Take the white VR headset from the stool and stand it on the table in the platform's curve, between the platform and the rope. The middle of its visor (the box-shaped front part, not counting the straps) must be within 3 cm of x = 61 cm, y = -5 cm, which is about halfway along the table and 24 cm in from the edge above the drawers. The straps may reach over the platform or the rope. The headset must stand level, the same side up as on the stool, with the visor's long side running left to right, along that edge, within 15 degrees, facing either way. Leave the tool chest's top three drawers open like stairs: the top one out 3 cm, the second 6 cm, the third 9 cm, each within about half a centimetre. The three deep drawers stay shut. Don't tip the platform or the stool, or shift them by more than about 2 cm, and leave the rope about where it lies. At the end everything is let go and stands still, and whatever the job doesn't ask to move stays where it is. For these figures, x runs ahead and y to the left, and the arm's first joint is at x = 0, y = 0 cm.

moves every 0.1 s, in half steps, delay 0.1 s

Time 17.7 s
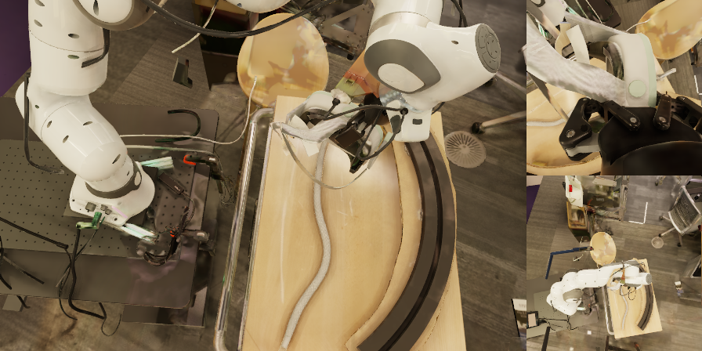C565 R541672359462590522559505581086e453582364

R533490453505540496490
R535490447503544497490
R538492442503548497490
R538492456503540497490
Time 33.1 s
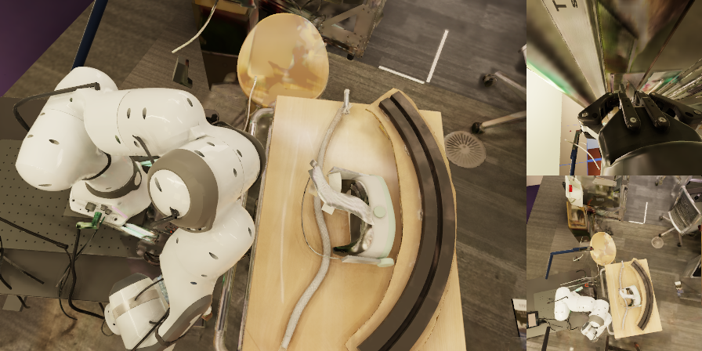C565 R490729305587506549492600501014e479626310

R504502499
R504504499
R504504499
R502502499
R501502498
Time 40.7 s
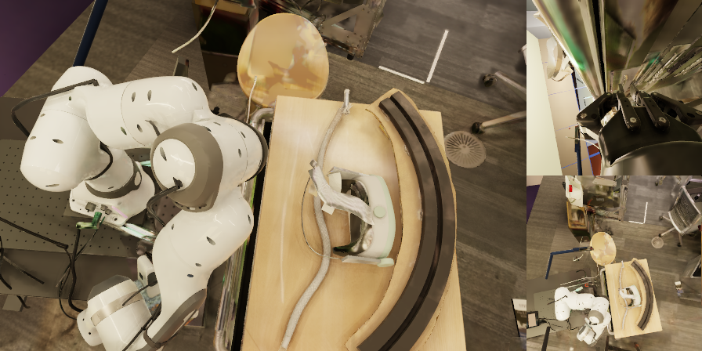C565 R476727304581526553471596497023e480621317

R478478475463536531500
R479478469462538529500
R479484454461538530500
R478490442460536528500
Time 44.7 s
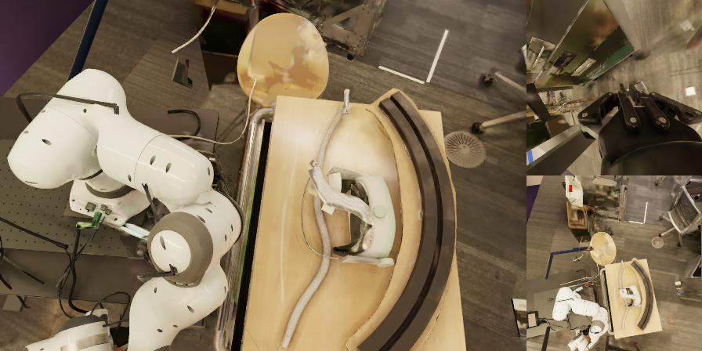C565 R426781259554581524455552427018e471654294

R497582532522476506500
R500578529524478504500
R500580535527480499500e449538450
R498584544529482498500e439544446
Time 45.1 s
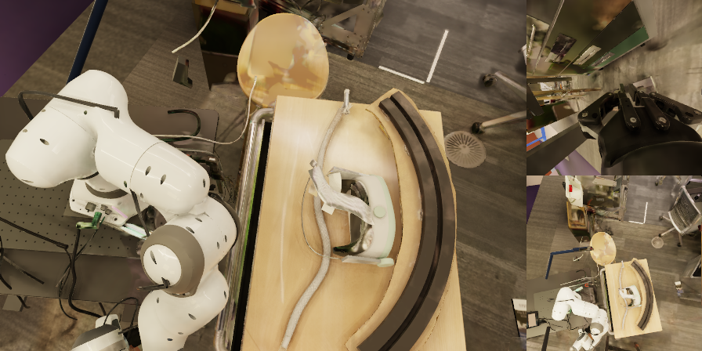C565 R429791266549577540465560428018e468658291

R500582544530486496500
R509570545532488487500
R512562551536488482500e413556441
R520540557541492474500e404550440
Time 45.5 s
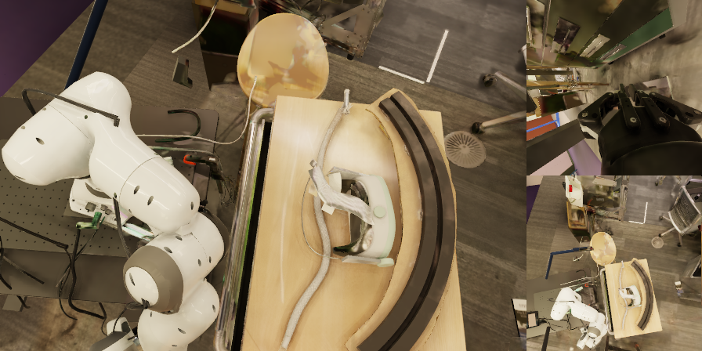C565 R433801274549568555476571434018e461663285

R526520557543496469500
R528496548542502463500
R527480544540504464500e399540451
R529468546539504462500e403532457
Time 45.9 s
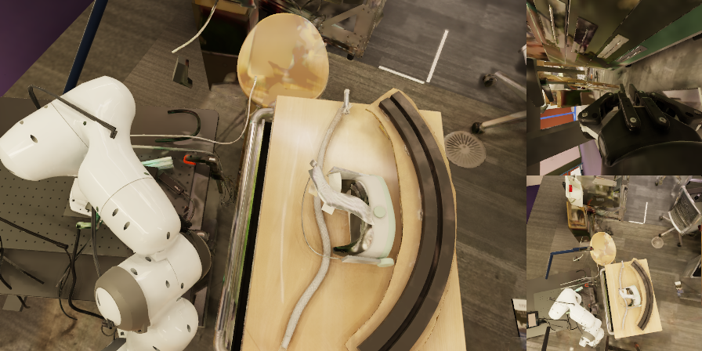C565 R439803282556546568492585448018e449669278

R538458546539506460500
R543446542536508459500
R546440545536506459500
R551434550536506459500e436526485
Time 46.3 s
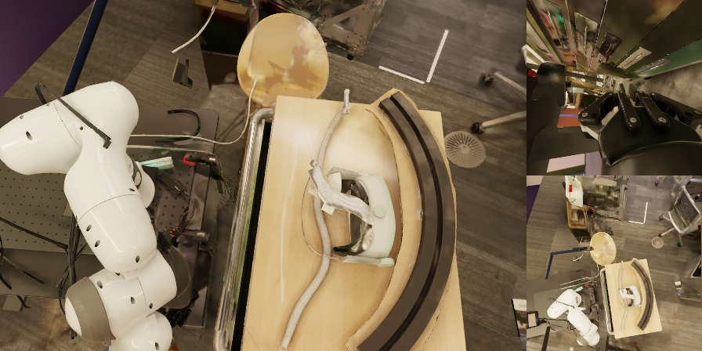C565 R447795288566521572511592463018e438672273

R554430553534504457500e438522486
R561420547531508456500
R564412542531510454500
R566404542529510455500
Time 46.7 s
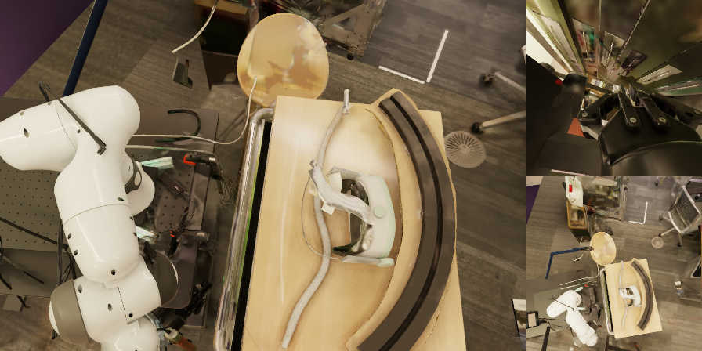C565 R459783294570494571532592477018e432673271

R569402545529510455500
R574400550529510455500e488512501
R577398551529510455500e492510502
R579394551527510455500
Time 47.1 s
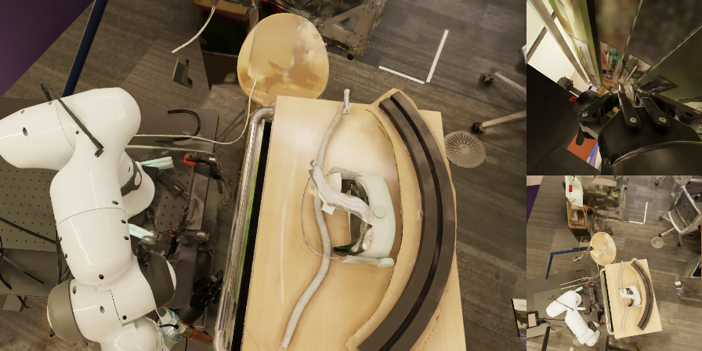C565 R473768299569467565553584486018e430674271

R579392551527512455500
R547426541521508469500
R515460531515504486500
R489486522510502497500
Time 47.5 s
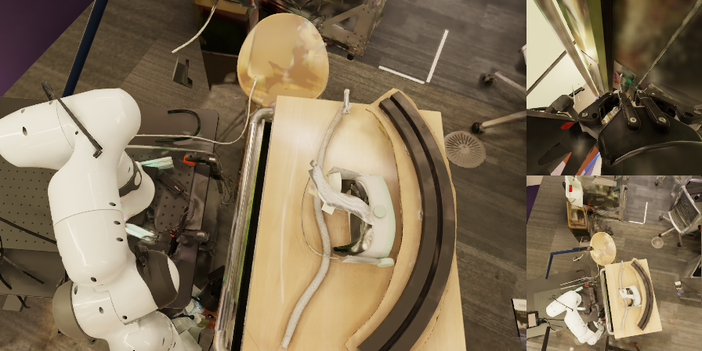C565 R487753304562447557570571491018e432674271

R477498515507500502500
R477500515507500502500
R477502515507500502500
R481502514
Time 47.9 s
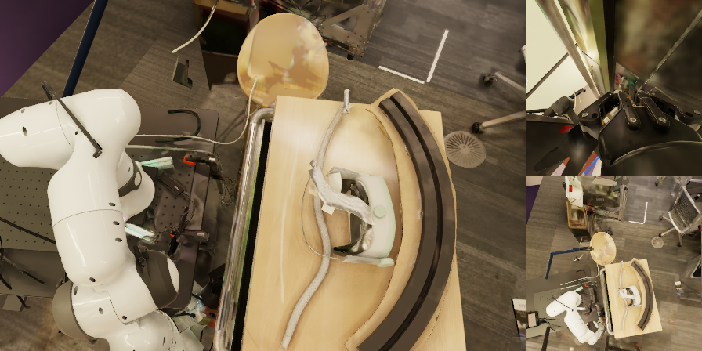C565 R487752304562445556571570491018e432675271

R487504512
R493502506
hold
hold
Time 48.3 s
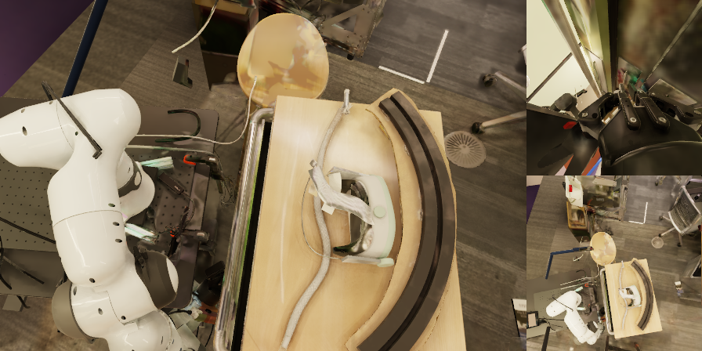C565 R484752306562444554570571493018e431675271

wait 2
R510492499499500498500
R518484499501502496500
R527478499500502494500
R535472499502504493500
R532474497
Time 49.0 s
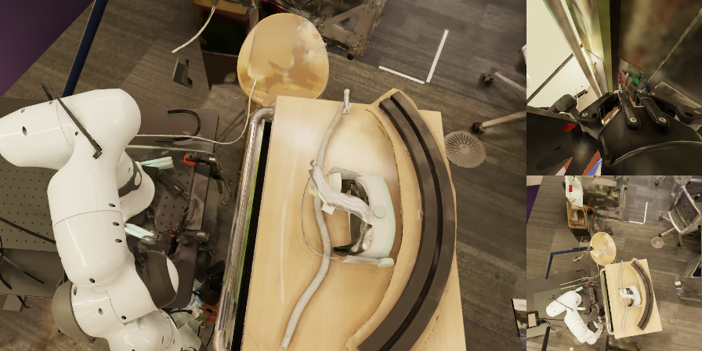C565 R485751306561442554572569493018e431675271

R528478496
R520486497500502500492
R516490498501502502492
R514492498501502502494
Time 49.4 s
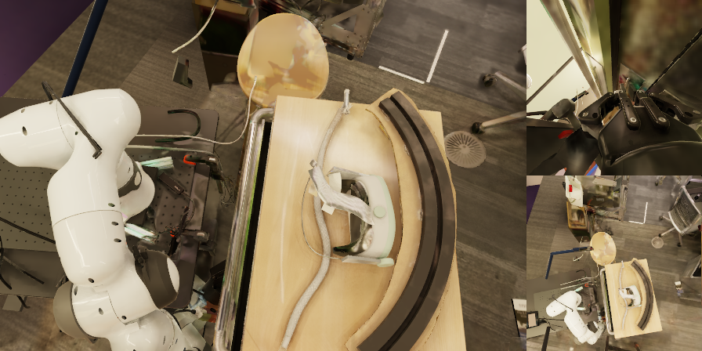C565 R488749306560440553573568493013e432675271

R514492498
R514492498
R514492498
R512494499
R509496502
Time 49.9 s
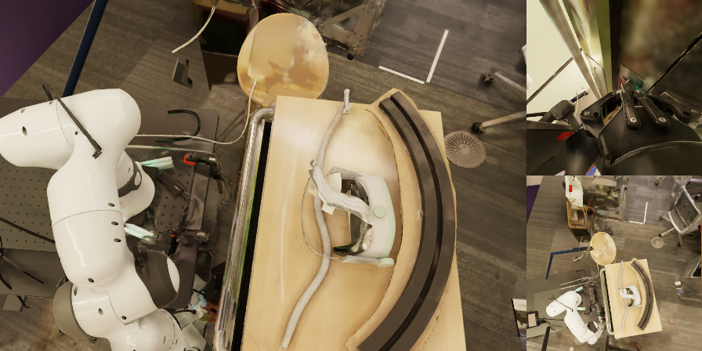C565 R488748306560440553573567493010e432674271

R507498502
R504498501
R504500501499500502490
R504500501499500502490
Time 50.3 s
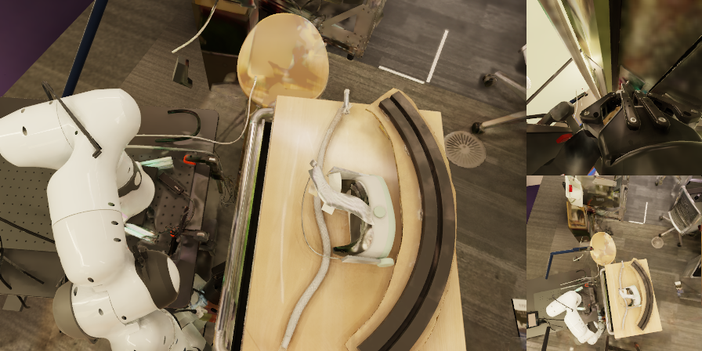C565 R489748305561440552573568492009e432674271

R504498501499498502492
R502496501500498500494
R502496501500498500494
R502496501500498500494
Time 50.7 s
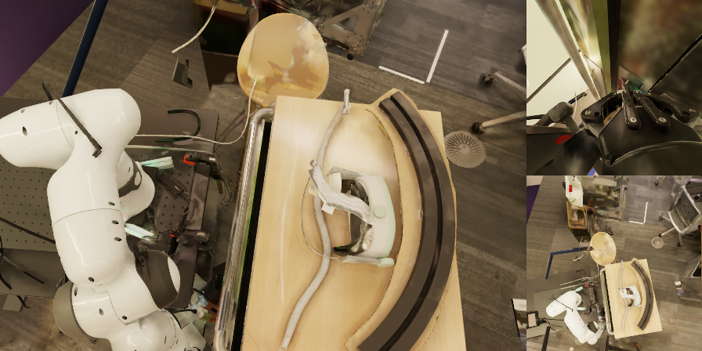C565 R489748305562441552572569492006e432673271

R502496501
R502496501
R502496501
R502496501
R502496501
R502496501
R502496501
R502496501
R502496501
R502496501
R502496501
R502496501
R502496501
R502496501
R502496501
R502496501
R502496501
R494496502
R488496501
R476496503
R462496504
R450496506
R436496508
R426496508
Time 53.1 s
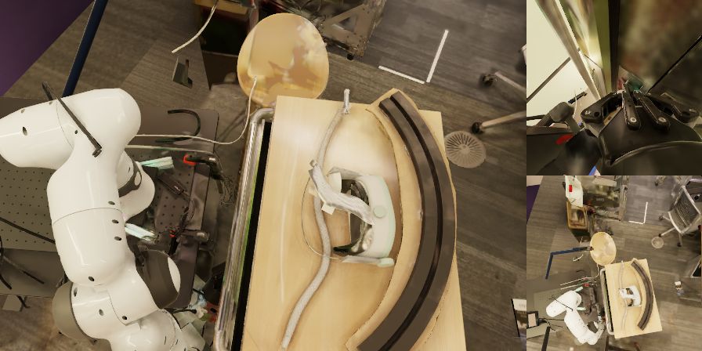C565 R488748306562442553571569492006e433672271

R422496509
R426496508
R429496507502500493494
R436496508502502493494
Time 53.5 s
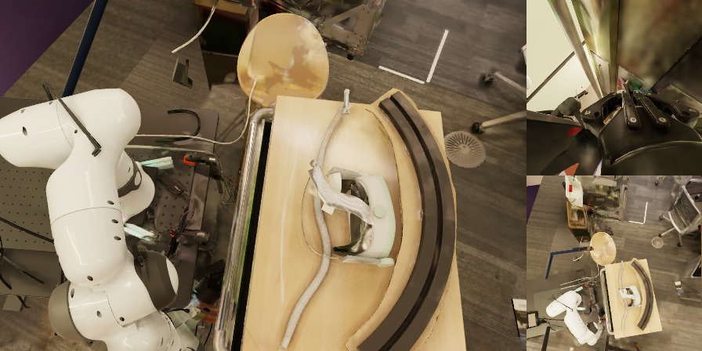C565 R484748306563443553571570492006e432671270

R438498507502502493494
R441498506502502493494
R441498506502502493494
R441500506502502493494
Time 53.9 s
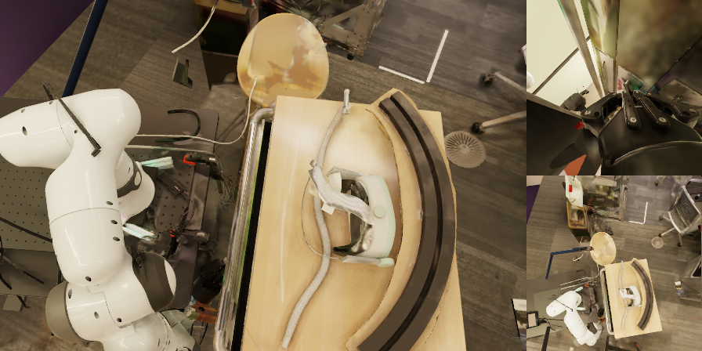C565 R480748307563443553570570492006e431671270

R443500505502502493494
R448500506502502493494
R452500505502502493494
R455500504502502493494
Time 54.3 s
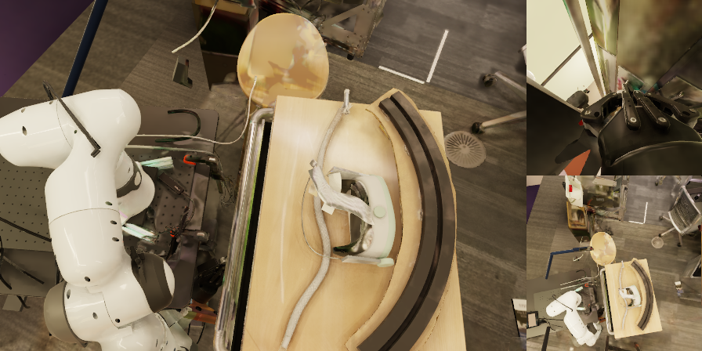C565 R478748307563443553570571492006e430671270

R457500504502502493494
R457500504502502493494
R462500504502502493494
R469500502502502493494
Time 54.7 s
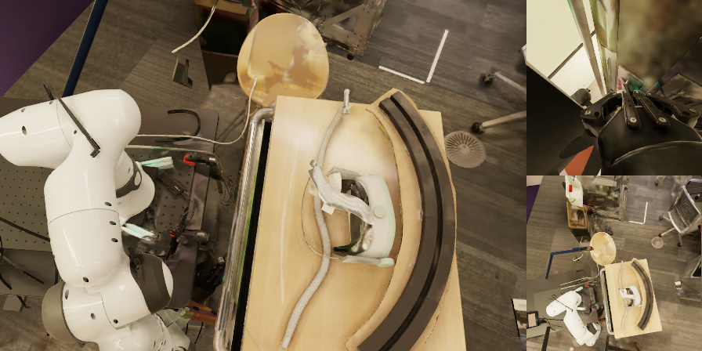C565 R476748307562443554571570492006e429672269

R484500500503502495494e479514500
hold
R508500498
R514500498
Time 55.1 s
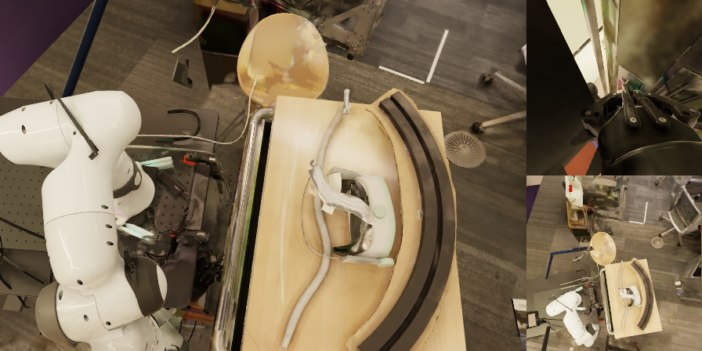C565 R471748308562442552572569492006e426673269

R514500498
R514500498
R514500498
R512500497
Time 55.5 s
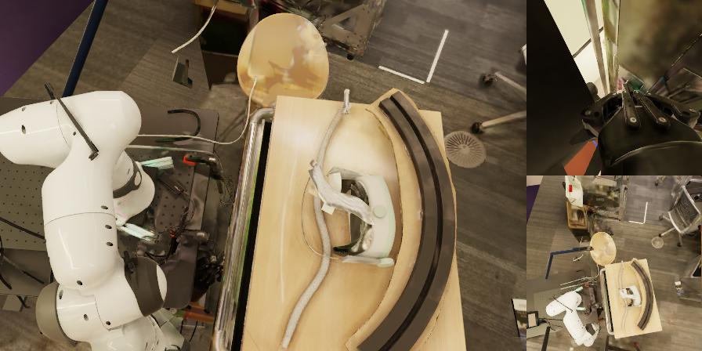C565 R472748308561441552573568492006e426673269

R510500497
R508500498
R506500498
R504500499
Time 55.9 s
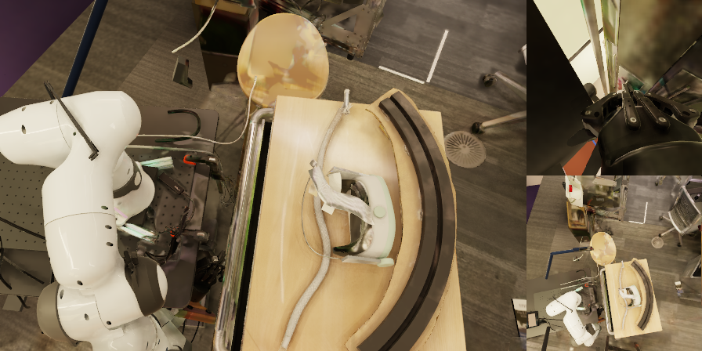C565 R472748308561441553573568492006e426674269

R504500499
R504500499501500502514
R504500499501500502508
R504500499501500502507
R502506499
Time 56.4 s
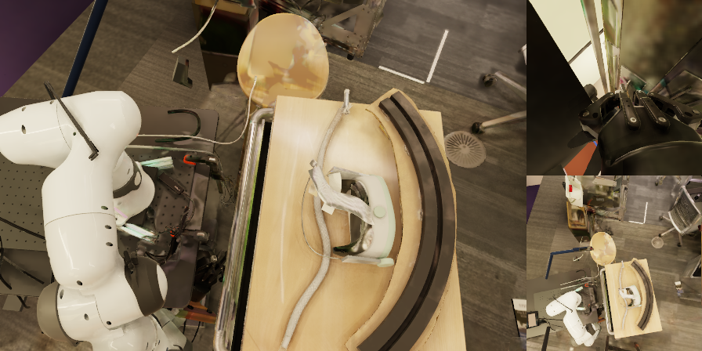C565 R473747307560440552573568493014e426674269

R496506499
R496506499
R496506499
R496506499
R496506499
R496506499
R496506499
R492516500
R488526501
R485536500496498509500
R484544500497498513500
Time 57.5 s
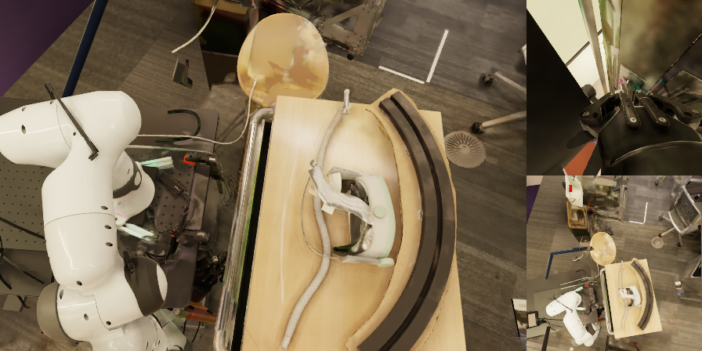C565 R473748307561441552573568493013e426674269

R486552502496494524500
R490556501497490532500
R496564501498490538500
R503566503499490540500
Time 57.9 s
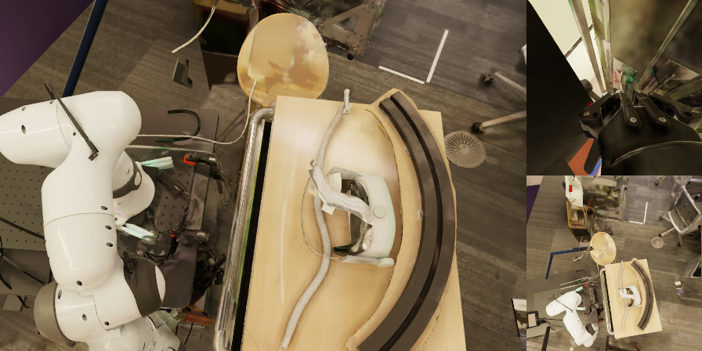C565 R470755307566449555564576493013e425674269

R512574507498492538505
R520578511499492534505e515512508
R520560513500494523500e510514507
R530548510503494518500
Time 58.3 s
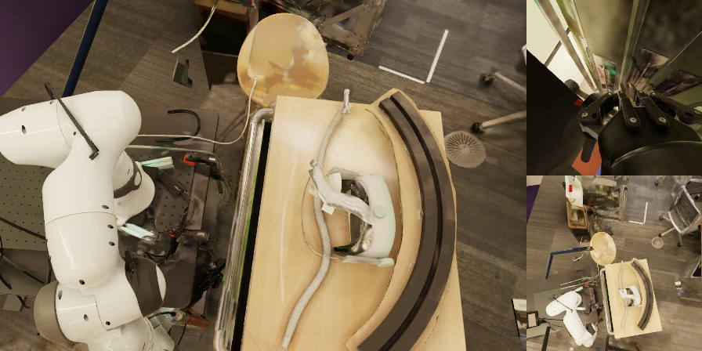C565 R471765306573463557549587494018e426673269

R540540508502496514500
R541538507503498512500
R542530509502496508500
R540522510502496506500
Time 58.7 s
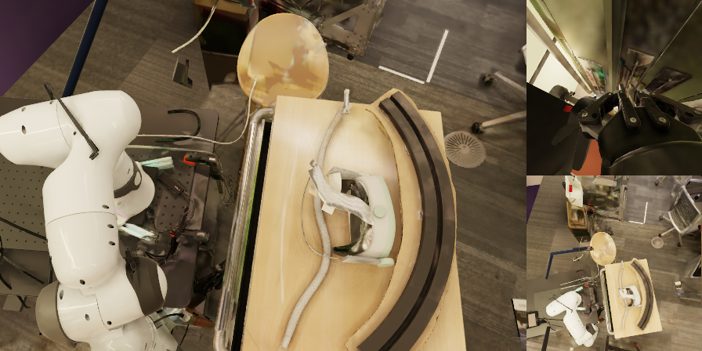C565 R475769305576468557542590495018e426673269

R536520509499496504500
R533516507
R531514506499496502500
R530512504e507504504
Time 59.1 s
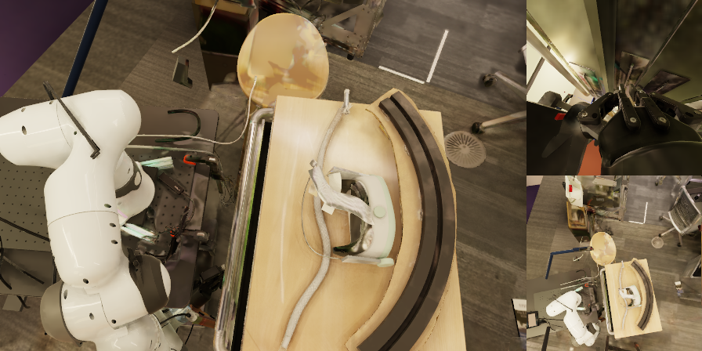C565 R479771306577469556540591495018e428673270

R530512504499496504500e507502504
R526510503
R519508501
R513506503
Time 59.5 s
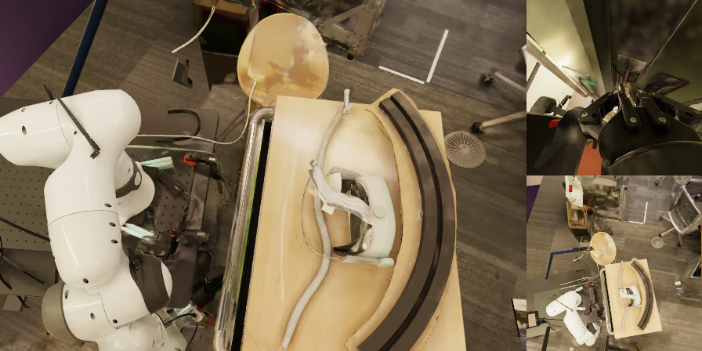C565 R482771306577471557539592496018e429673270

R509506504
R509506504
R509506504
R509506504
R507504502
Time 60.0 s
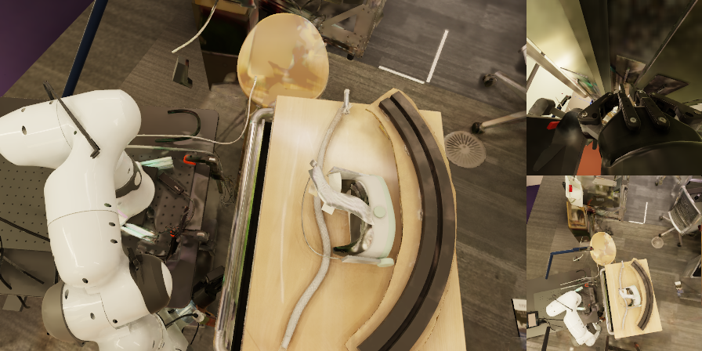C565 R482772306577471557538592496018e429673270

R502504501
R500504500
R500504500
R499504502
R499504502
R499504504
R499504504
R499504502
R499504502
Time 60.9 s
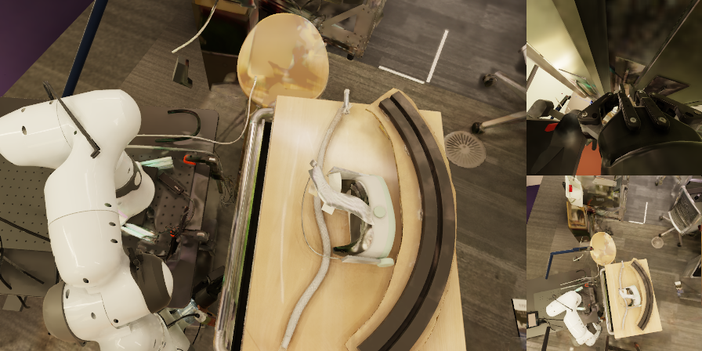C565 R483772306576471558538592496018e429673270

hold
hold
hold
hold
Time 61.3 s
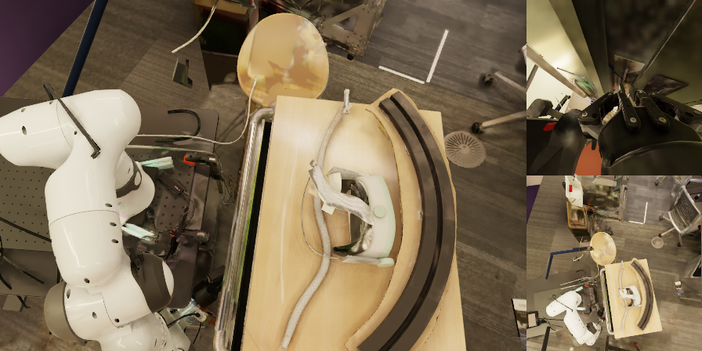C565 R483772306576471558538592496018e429673270

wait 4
R510492499
R520488497
R520488498
R524484497
R524482497
R526480495
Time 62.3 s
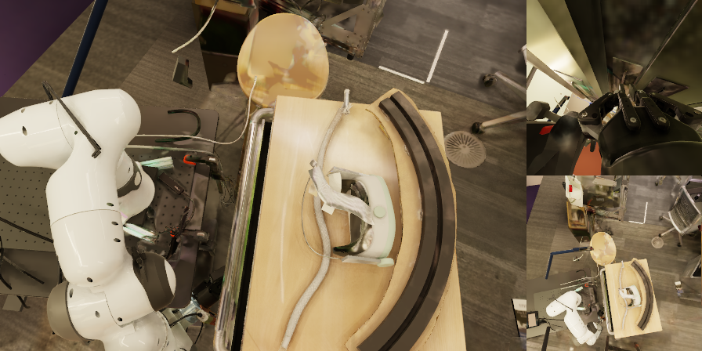C565 R485772306576471558538592495018e430673270

R525480493
R523482494
R521484494
R515484496
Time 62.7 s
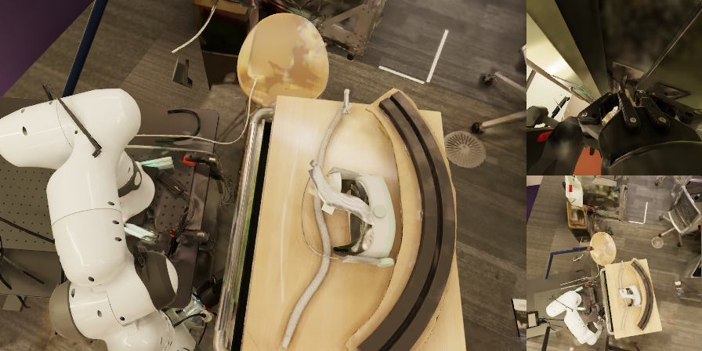C565 R488771306576470557539592496018e431673271

R512484497
R510484497501498502492
R510486497501500502492
R508486498501500502494
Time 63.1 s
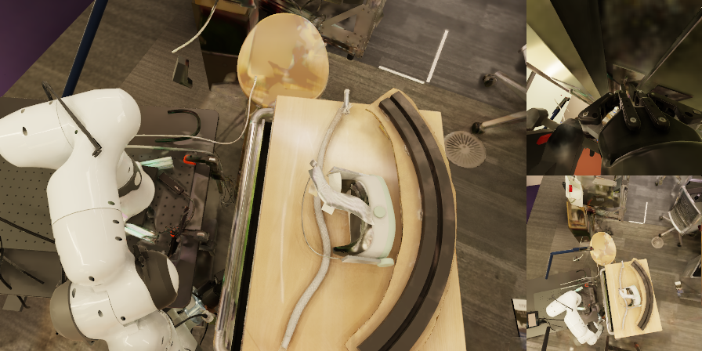C565 R488771306576470558539592496013e432672271

R510488497
R510488497
R510488497
R510488497
R504490499
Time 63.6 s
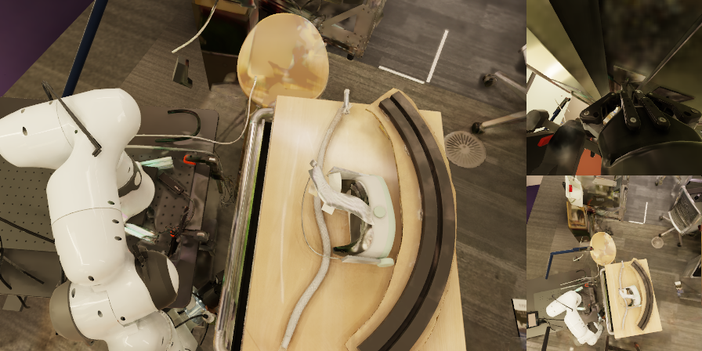C565 R489770306576470558539592496010e432672270

R500494500
R500496500
R500498500499500498490
R500500500499500498490
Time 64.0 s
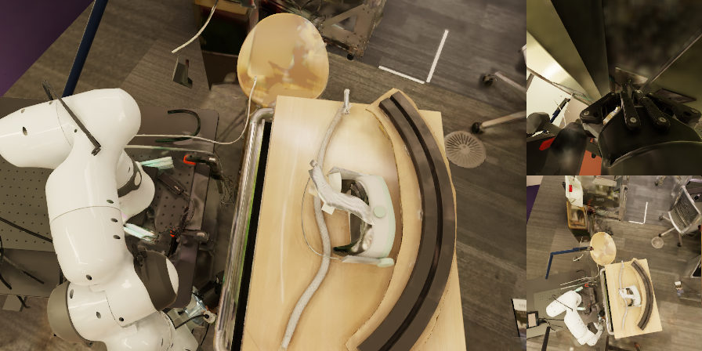C565 R489769306576471558538593496009e432670270

R500500500501500498492
R498498501501500498494
R498498501501500498494
R498498501501500498494
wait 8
R490500501
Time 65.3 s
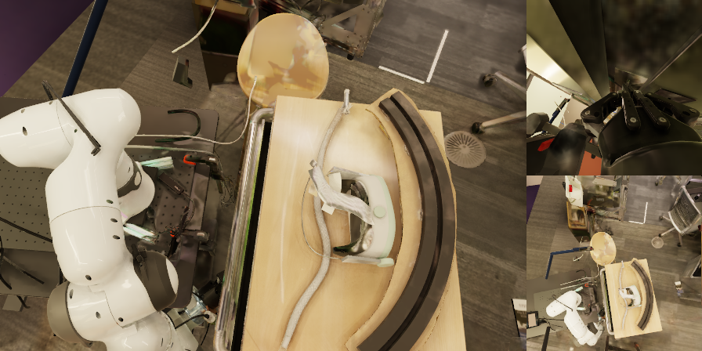C565 R490769306576472558538593496006e432670270

R480500502
R466500503501498502494
R452500505499496504494
R438500507500496508494
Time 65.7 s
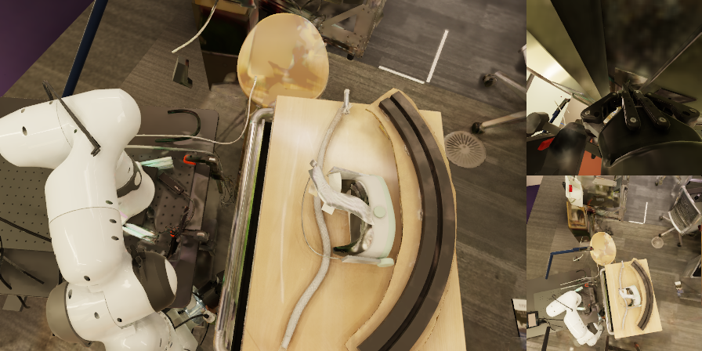C565 R489769306576471558538592496006e431670270

R427500508499494511494
R419500508497494513494
R417500509498494515494
R419500508496492516494
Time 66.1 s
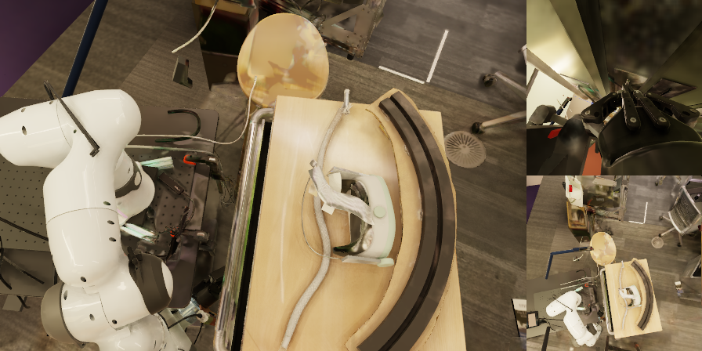C565 R483769306576472558536593498006e430670269

R424500509494492516494
R438500507494492514493
R443500505493494512493
R449500504495494512493
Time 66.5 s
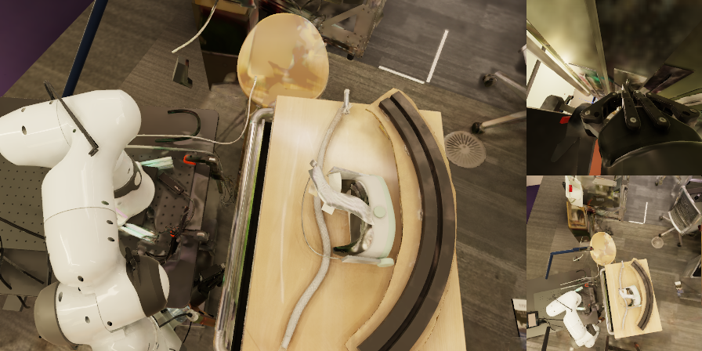C565 R476769307577474559533594499006e428668268

R452500505495494512493
R452500505495494512493e493470490
R452500505494494510493e491472490
R451498503494494510493
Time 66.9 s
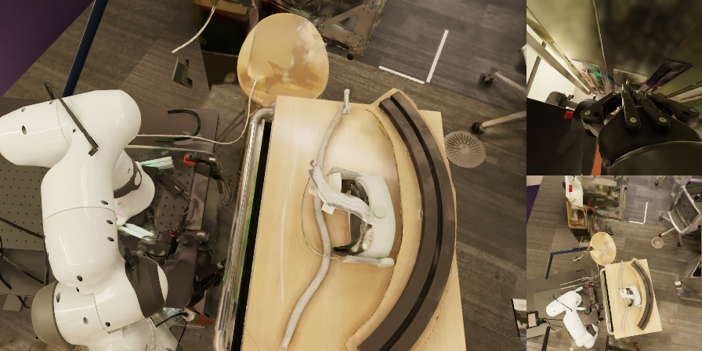C565 R473769308577475559531595499006e428668268

R454498505494494510493
R459498503494494510493
R466498503494494510493
R471498502494494508493
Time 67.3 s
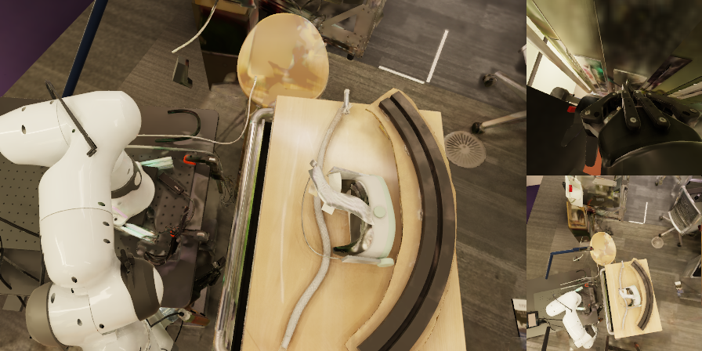C565 R471769308577475559531595499006e426668267

R473498501492494508493
R473498501494494508493
R473498501494494508493
R475498501494496508493
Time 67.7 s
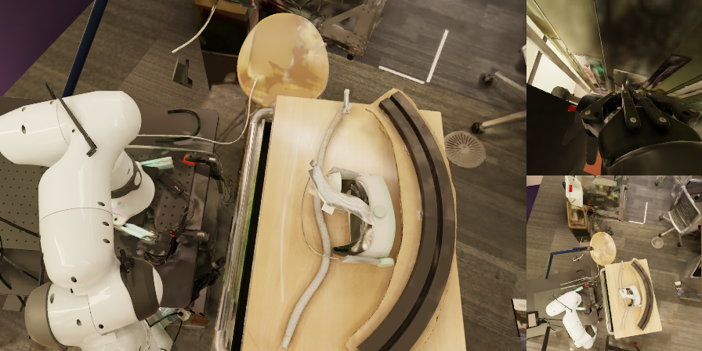C565 R470769308577476560530595499006e426667267

R482498501495496505493
R492498500
hold
R508498498
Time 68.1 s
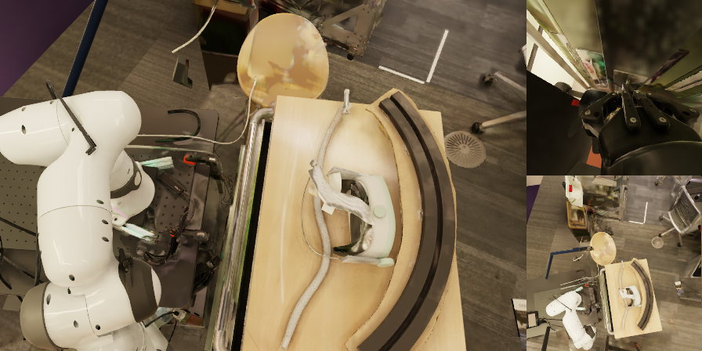C565 R466770308576480562527596498006e426665266

R510498497
R510498497
R510498497
R510498497
